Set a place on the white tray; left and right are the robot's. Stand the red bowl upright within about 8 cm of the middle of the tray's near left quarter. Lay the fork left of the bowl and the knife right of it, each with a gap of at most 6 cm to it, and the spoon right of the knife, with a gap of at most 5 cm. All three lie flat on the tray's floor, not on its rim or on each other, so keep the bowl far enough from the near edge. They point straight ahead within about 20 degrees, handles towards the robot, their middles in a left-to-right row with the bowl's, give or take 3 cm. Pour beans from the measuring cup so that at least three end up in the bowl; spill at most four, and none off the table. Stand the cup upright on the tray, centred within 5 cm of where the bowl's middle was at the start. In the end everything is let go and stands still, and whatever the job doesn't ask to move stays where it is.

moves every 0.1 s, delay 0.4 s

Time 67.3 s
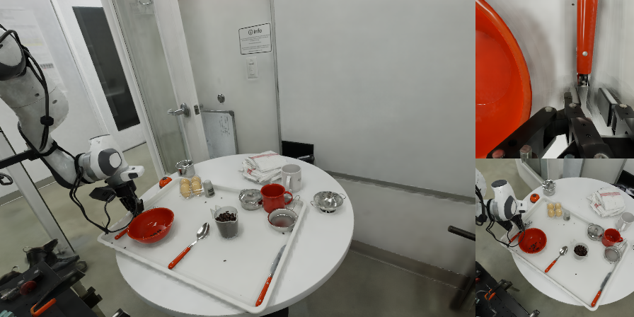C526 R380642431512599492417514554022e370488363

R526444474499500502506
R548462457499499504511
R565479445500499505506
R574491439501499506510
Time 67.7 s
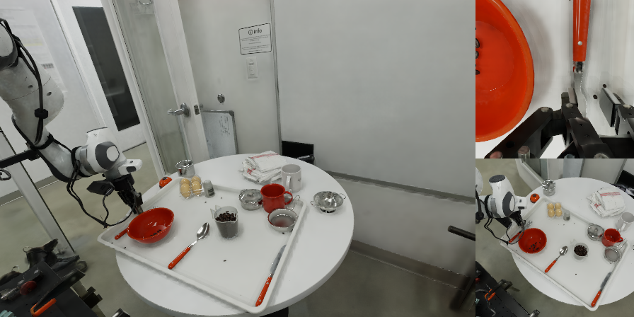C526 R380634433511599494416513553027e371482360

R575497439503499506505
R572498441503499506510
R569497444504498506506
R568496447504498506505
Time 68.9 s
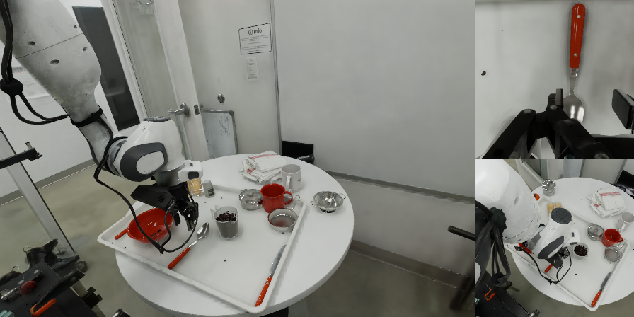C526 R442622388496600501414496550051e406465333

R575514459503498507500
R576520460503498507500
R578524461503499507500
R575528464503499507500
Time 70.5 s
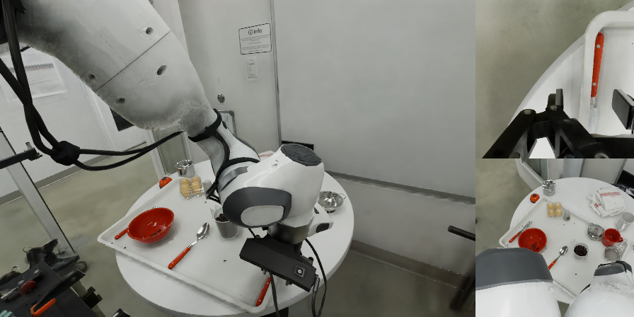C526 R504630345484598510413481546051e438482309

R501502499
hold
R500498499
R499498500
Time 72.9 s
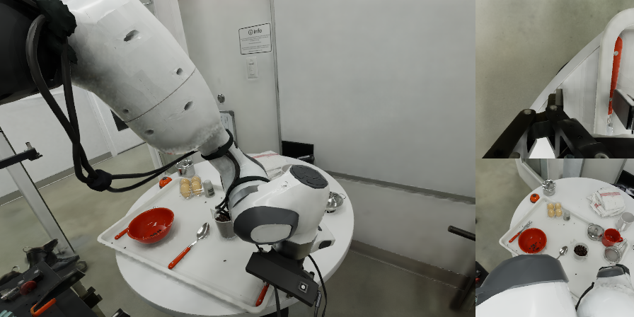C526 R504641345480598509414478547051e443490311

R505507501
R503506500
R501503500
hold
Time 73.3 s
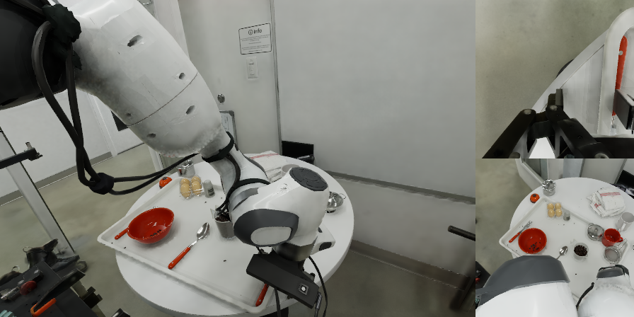C526 R504642345481598509414479547051e443491311

hold
hold
hold
hold
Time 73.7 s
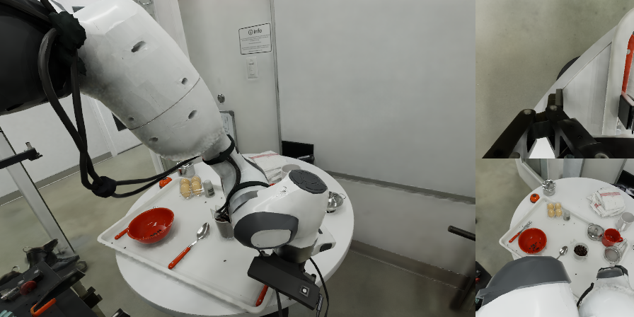C526 R505643345482598509414480546051e443492311

hold
hold
hold
hold
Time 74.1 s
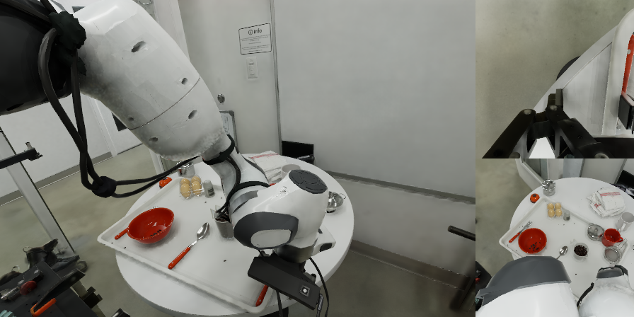C526 R505643345482598509413480546051e443492311

hold
R496502501
R490502503
R485502504
R480502505
R475502506
R470502508
R465503509
R461503509499499504500
R466497506499500504500
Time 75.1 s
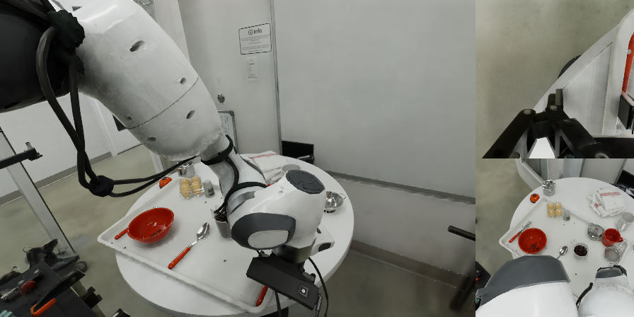C526 R505643345484598509413482546051e443492311

R473491504499500504500
R500500500500500500500
hold
hold
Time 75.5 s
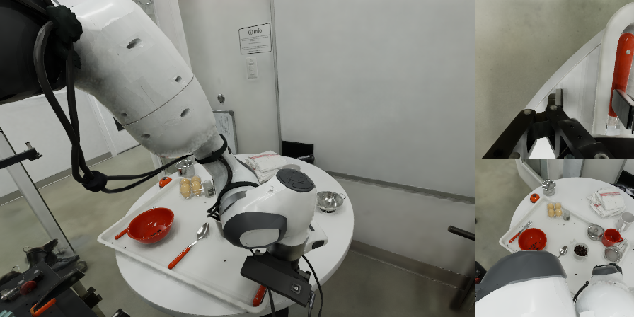C526 R503643347486599510413483546051e442490312

hold
R497493501
R497486501
R492472501499500500487
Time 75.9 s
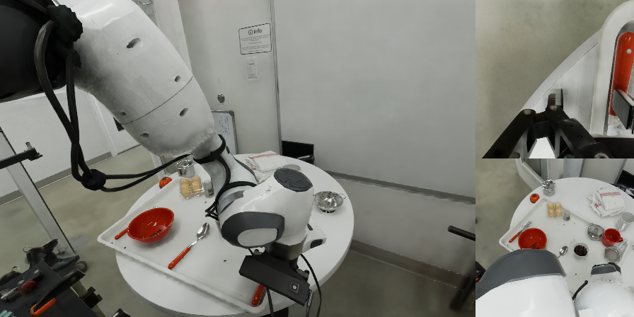C526 R503643347487599510412484546051e442490313

R487458502498500498487
R472450505494500494489
R456446506491501491500
R451453504490501491500
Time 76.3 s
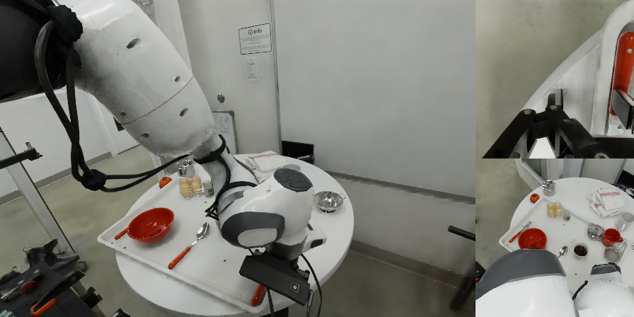C526 R503643347487599510412484546049e441489313

R453461501491501492500
R466471495494501495500
R478479490496501498500
R487483488497501500500
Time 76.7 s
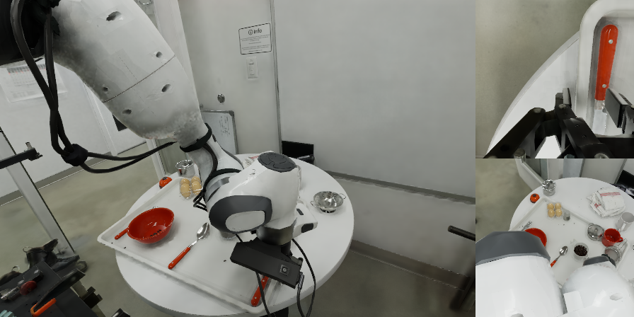C526 R500635350493600506411491545037e436483316

R492486488497502500500
R492487491
R491487494
R491488496
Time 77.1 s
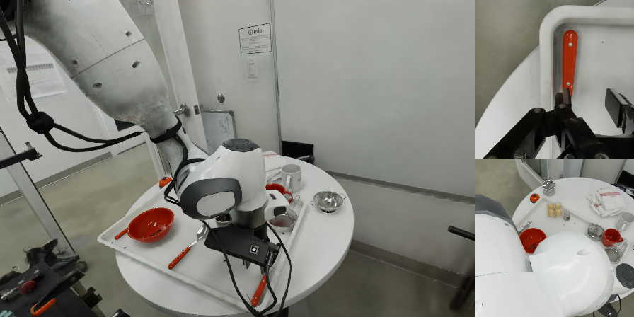C526 R492630352499600502411498545037e428475321

R493490498
R495494499
R497498499
hold
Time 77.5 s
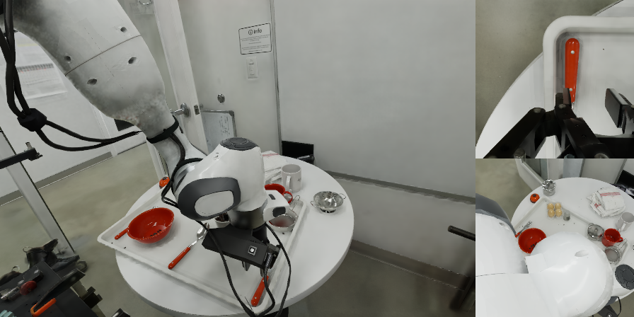C526 R491628350499600500411499546037e427474320

R501502499
R502502500
R502502501
R502502502
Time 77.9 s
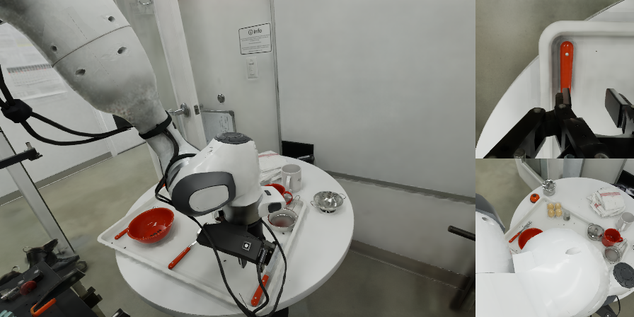C526 R490626350499600500412500547037e425471320

R503502502
R503502502
R503502501
R502502501
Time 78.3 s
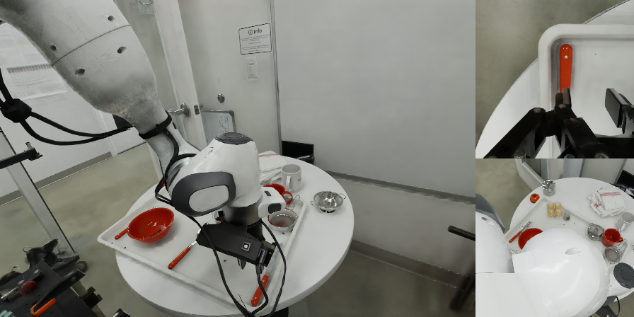C526 R489626349499600499412499547037e425471320

R502503501
R501503500
R501503500
R501503500
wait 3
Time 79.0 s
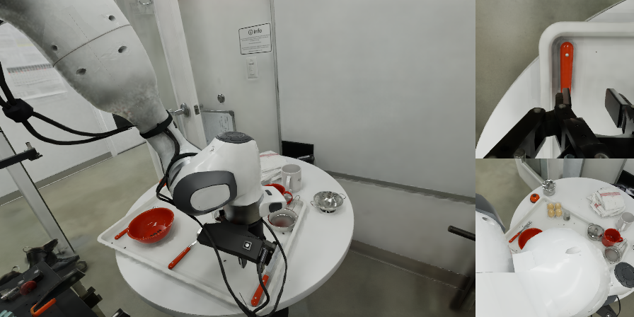C526 R490626350499600499412499547037e425471320

hold
hold
R501505496
R502512492
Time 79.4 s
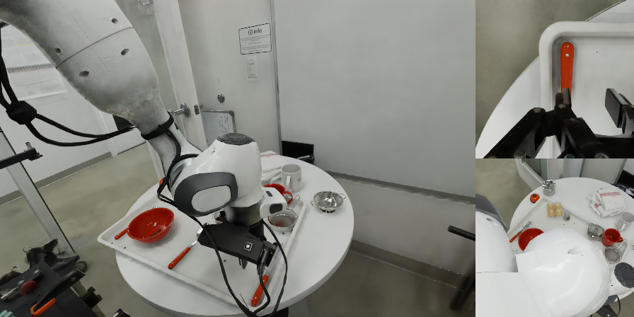C526 R490627350499600499412499547037e426472320

R503525491
R505536492
R506537495
R506535499
R505527502
R505519504502499498500
R504513504503499498500
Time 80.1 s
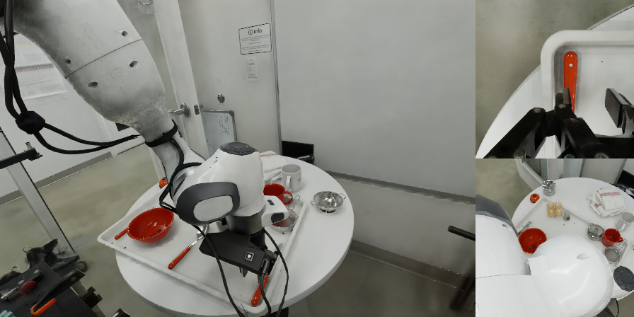C526 R490632347497600498412499547037e429475321

R503509504503499498500
R502507504
R502507504
R501505504
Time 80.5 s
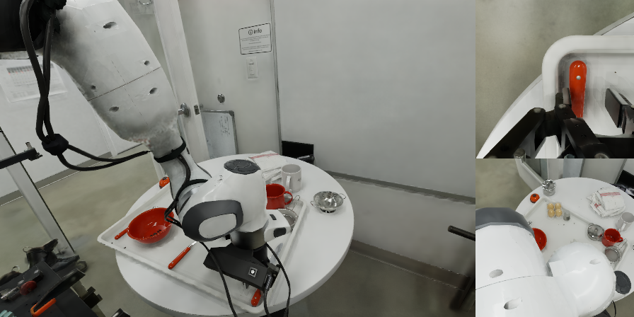C526 R490641346498600497412499547037e433482322

R501503504
R501502504
R502501504
R502501504503500499463
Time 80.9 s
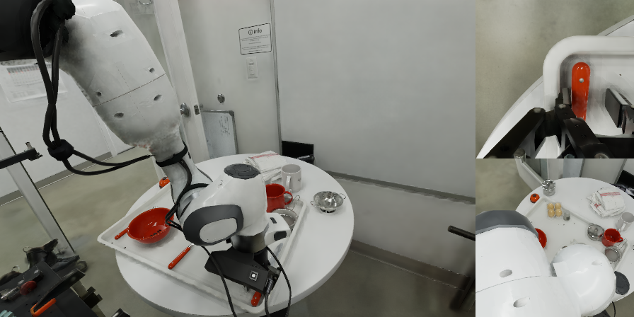C526 R490643346498600497412500547037e434483323

R502501504503500499463
R501501503502500499465
R500501502501500500476
R499501501501500500485
